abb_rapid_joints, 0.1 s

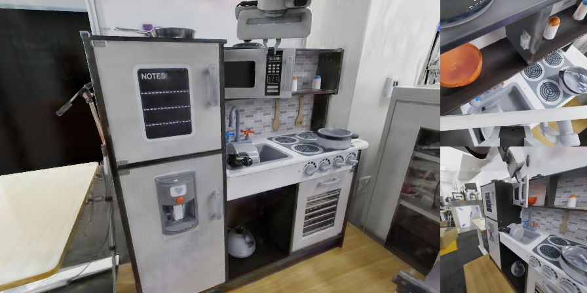R joints -26 5 14 -108 -16 134 83, 633 -162 350, 31 -26 -91, -66 -75 -2, 0. Camera 120 332 290, 81 -49 -33, -52 -85 -3
MoveAbsJ [-25.8,5.1,13.8,-108.1,-16.3,133.7,83.2], vmax, fine, tool0;
g_MoveTo 0.0;

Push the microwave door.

MoveAbsJ [-29.2,12.7,14.6,-100.6,-8.8,140.1,57.3], vmax, fine, tool0;
